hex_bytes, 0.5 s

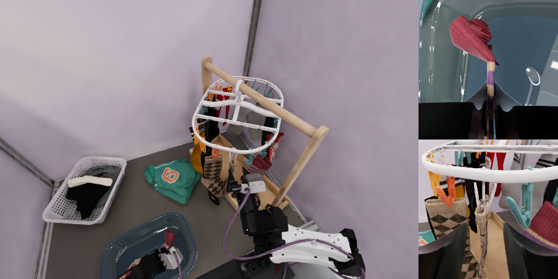R 98 543 353, -14 -26 96, 99 -1 14, 43. L -201 860 176, 29 61 74, 53 54 -66, 4. Camera 916, 0 73 68, 100 0 0

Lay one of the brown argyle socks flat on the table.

7FC7FF7FF8047FA7FE7E5800800800800800800A7B
